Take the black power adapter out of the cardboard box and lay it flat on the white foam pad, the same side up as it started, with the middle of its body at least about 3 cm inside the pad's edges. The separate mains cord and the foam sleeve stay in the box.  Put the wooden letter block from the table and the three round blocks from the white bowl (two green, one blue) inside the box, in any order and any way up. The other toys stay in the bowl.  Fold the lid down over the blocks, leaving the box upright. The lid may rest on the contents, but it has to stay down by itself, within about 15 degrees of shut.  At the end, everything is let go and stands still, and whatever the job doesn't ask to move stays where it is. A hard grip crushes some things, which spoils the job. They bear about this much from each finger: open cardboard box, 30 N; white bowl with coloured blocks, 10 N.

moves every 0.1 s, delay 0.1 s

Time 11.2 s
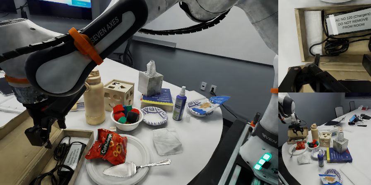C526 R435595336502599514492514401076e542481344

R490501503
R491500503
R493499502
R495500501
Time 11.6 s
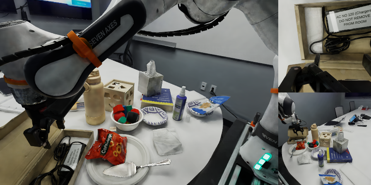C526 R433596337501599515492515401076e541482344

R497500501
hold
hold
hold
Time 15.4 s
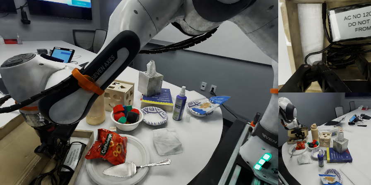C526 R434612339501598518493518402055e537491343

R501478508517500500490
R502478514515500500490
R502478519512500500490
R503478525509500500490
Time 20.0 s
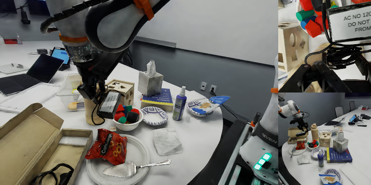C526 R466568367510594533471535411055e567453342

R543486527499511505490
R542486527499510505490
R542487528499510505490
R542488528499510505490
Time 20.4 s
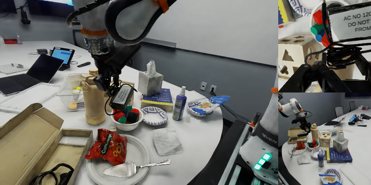C526 R478565376512594531461533414055e576448342

R541489528499510505490
R541490528499510504490
R540491529499509504490
R539491529499509504490
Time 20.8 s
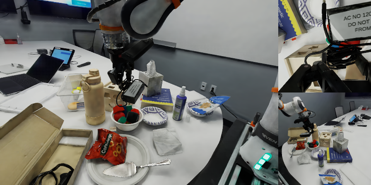C526 R489562385514595529451532419055e583445342

R538493530499508505490
R538494530499508505490
R538495530499508505490
R538495530499508504490
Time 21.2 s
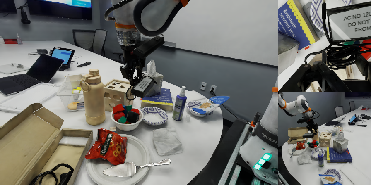C526 R500561395516595526443530424055e589443342

R537496531499508504490
R535497531500508504490
R535497531500508505490
R535498531499508505490
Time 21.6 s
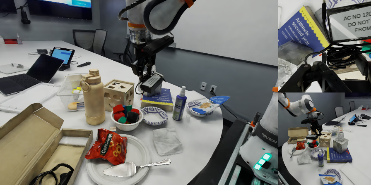C526 R511560405517596524435529430055e594441342

R535497531499508505490
R535497531499508504490
R534497532500508504490
R533497531500508504490
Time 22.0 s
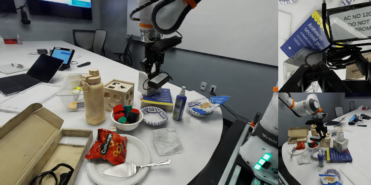C526 R522560415518596520428527436055e597441342

R533498531500508504490
R534498532500508505490
R533498532500508505490
R534499532500508504490
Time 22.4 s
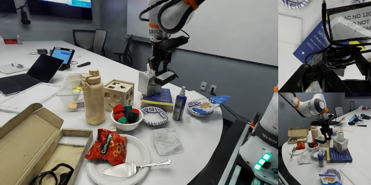C526 R532560425519597518422525443055e599441344

R534500532500508504490
R533501531500508504490
R532502532500508504490
R532504533500509504490
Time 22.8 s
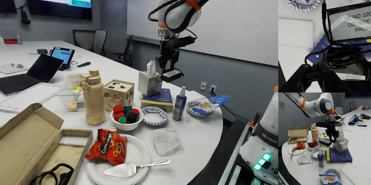C526 R543560434518597515416523451055e601441346

R531506534500509504490
R531508535500509503490
R531509537500508503490
R530510538500508503490
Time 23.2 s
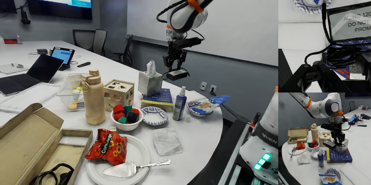C526 R554562442518598512411521460055e602441348

R531511539500508502490
R532512539500509502490
R531512539500509502490
R532513539500509502490
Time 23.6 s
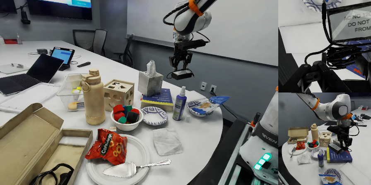C526 R565564451517598508407519468055e601442353

R532513540500508502490
R533513540501508502490
R533515540501509502490
R533517539501509502490
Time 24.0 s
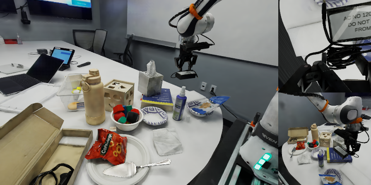C526 R576568460516599505404517477055e599444359

R532518539501509501490
R530524538501507501490
R528530537501506501490
R526533535501504501490
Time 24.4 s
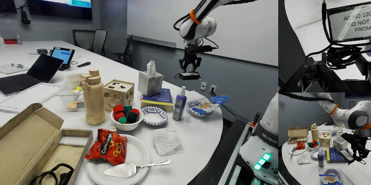C526 R585573468515599502402515487055e598448366

R523539533501503500490
R520540530
R516539528
R512532524
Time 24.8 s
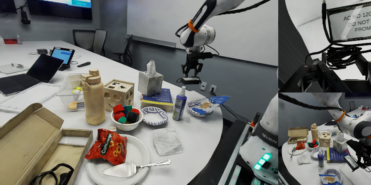C526 R592583474514599501402514490055e596453375

R509526521502500500490
R507521519
R506518517
R505516516
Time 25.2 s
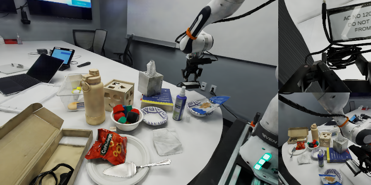C526 R595592477515599500402515491055e594458381

R505514514502500501490
R504512513
R504511513
R503510513
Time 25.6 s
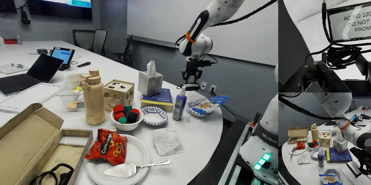C526 R596595479515599500401515491055e594460384

R503510512
R503508511
R502506510
R501504509
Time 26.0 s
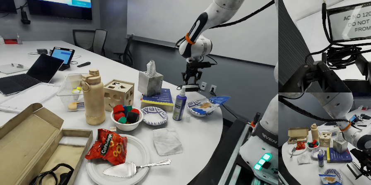C526 R597598480515599500401515492055e593462385

R501502509
R501501509
R501501507
R501501504
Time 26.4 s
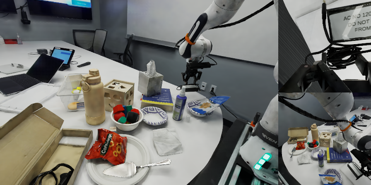C526 R597598481514599501401514491055e593462386

R500501502
hold
hold
hold
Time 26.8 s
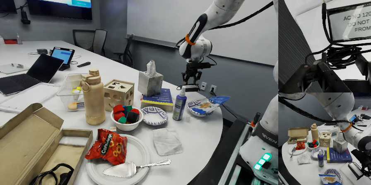C526 R597599482514599502401514491055e594463387

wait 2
R501509500
R502518500499501500490
R502518500
R502521501
R501520502
R500517503
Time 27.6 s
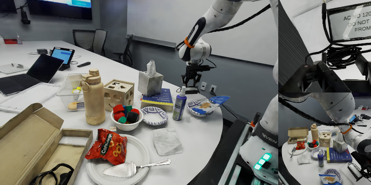C526 R598604482514599501401514492055e593465389

R500515502
R500512502
R500511502
R500508502
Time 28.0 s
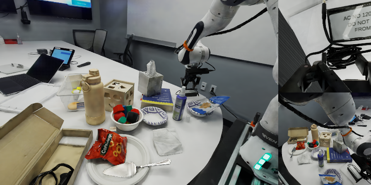C526 R598608482514599501401514492055e592468391

R500508501
R500509501
R500507501
R500505501
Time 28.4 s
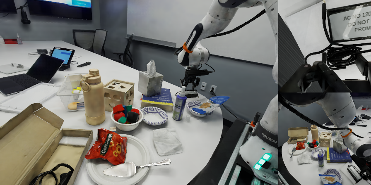C526 R598611482514599501401514492055e592469392

R500503501
R500502501
hold
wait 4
R500500499499500500522
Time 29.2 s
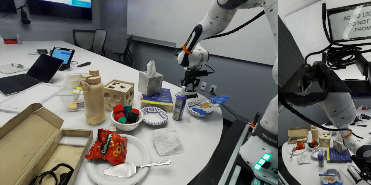C526 R598612482514599501401514492055e592470393

R501500499499500500522
R501500499499500500522
R500500499499500500515
R500501497499500500506
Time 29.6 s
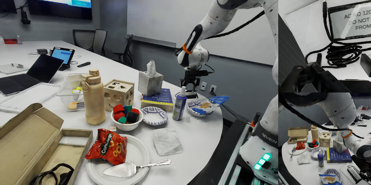C526 R598611483514599502401514492074e592470393

R500501497
R500501497
R500501497
R501501497
R501501498
R500500498
hold
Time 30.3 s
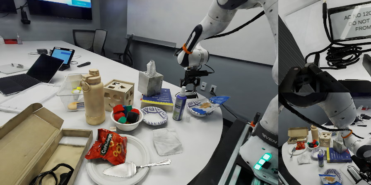C526 R598612482514599501401514492077e592470393

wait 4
R499488500
R498477500
R496466499
R495457498
R489447490501498499500
R484441483501496498500
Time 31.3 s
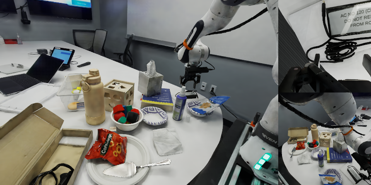C526 R596605483513599500401513492077e593467390

R482440475501494497500
R481440470502494497500
R483446468502495497500
R485451468502496497500
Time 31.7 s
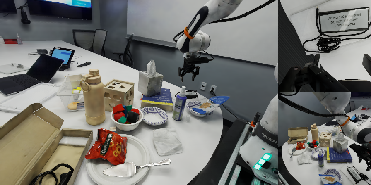C526 R589589479512599501402512485077e594458381

R485457467502497496469
R484460467503497496469
R481464466503495496472
R479467465504493496482
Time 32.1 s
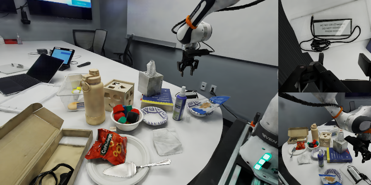C526 R583577472513599503403514480059e596451371

R477470463504492497492
R476473462504492497500
R474475460504492497500
R474477460504492497500
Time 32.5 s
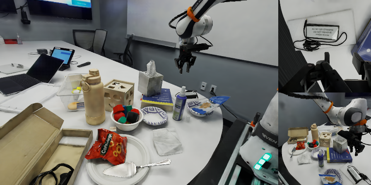C526 R574569463515599506406516470046e598446361

R474479461504492497500
R473480461504492497500
R473482461504491497500
R473483462505491498500
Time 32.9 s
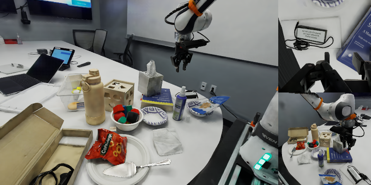C526 R565563453515598509410518461046e601442353

R473485462505491498500
R473486462505492498500
R473488463505492497500
R472490463505492497500
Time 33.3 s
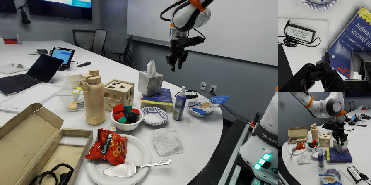C526 R555560443515598512415519452046e603441346

R471492463505491498500
R471494464505492498500
R472495464505492498500
R472497465505492498500
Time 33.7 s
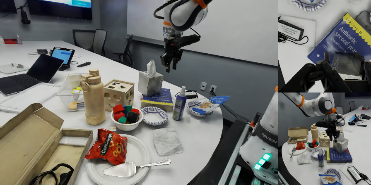C526 R545558432515598516421522443046e604440342

R472498465505491498500
R472500466505491498500
R471501466506491498500
R471502466506492498500
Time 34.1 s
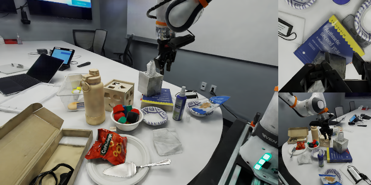C526 R535558421515597519428524435046e604439339

R471504466506492499500
R471506466505492499500
R471507468505492500500
R470509469505492500500
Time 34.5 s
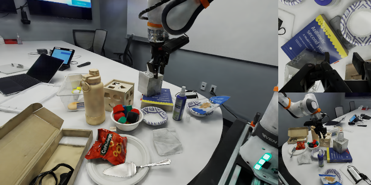C526 R526560410515596522435527429046e603439337

R468512469505492500500
R467514470505492500500
R465516470505492500500
R463517470505492501500
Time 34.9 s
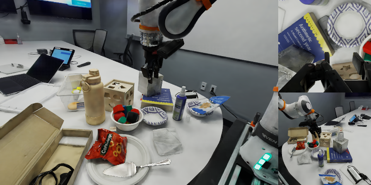C526 R518562400515596526443529424046e600440336

R461516471505492502500
R460516472505492502500
R459516471505492502500
R458516471504492502500
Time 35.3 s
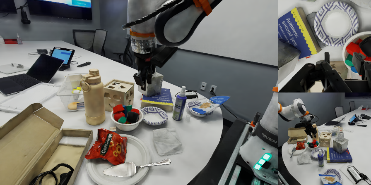C526 R510566389513595529450532419046e596441337

R457516470504491502500
R457517470504491502500
R457517470504491502500
R458521471503493502500
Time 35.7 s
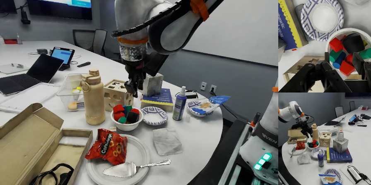C526 R500570379511594532459534415046e590442338

R460523473503494502500
R464523477503495502500
R469521482503497502500
R474520487502498503500
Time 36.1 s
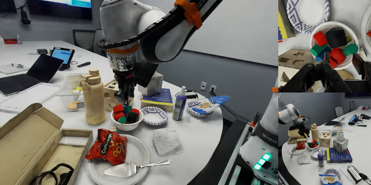C526 R492575371510594534465535413046e583445340

R478518490502500503500
R481516493502500503500
R482515493502500503500
R483513494502500503500
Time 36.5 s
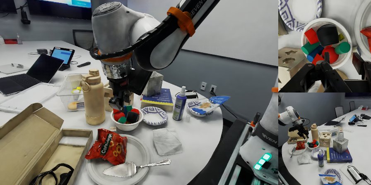C526 R489580368510593534467536413046e577447342

R484512494502500504500
R485511495502500504500
R486510495502500504500
R486510495502500504500
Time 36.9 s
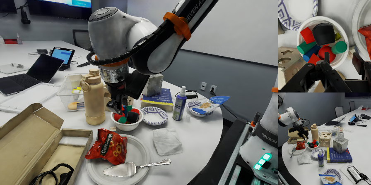C526 R487582367510593534467536413046e575449343

R487508495502500504500
R488507496502500504500
R489505497502500504500
R489504498502500504500
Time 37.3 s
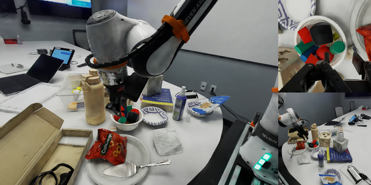C526 R486584366510593534467536413046e574449343

R489504498502500504500
R490504498502500504500
R492504498501500503500
R495503499
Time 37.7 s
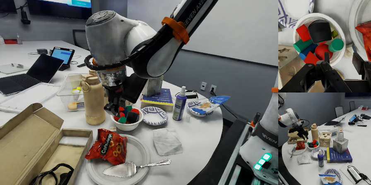C526 R485584365508593535466536413046e573450343

R497501501
R499500502
hold
hold
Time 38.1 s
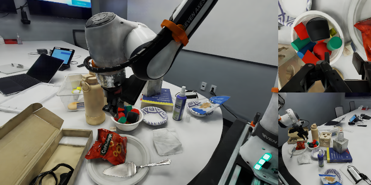C526 R483585365507593536466536413046e572450343

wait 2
R501507503500501499500
R502516506500502499500
R502522508
R501524508
R500520506
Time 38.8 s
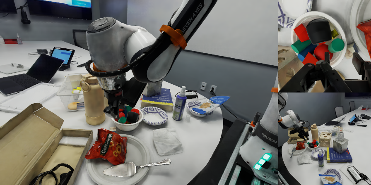C526 R484588367508593536465536414046e570451344

R499516505
R499512504
R499510503
R500509503
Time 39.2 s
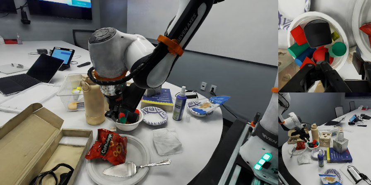C526 R485593369509593536465536414046e568453346

R500509503
R500508502
R500507502
R500506502
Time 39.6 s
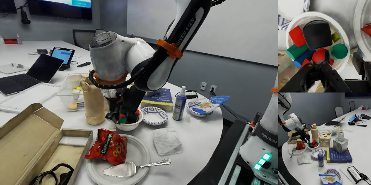C526 R485596370509593536465536414046e566454347

R500504501
R499503501
R499501500
hold
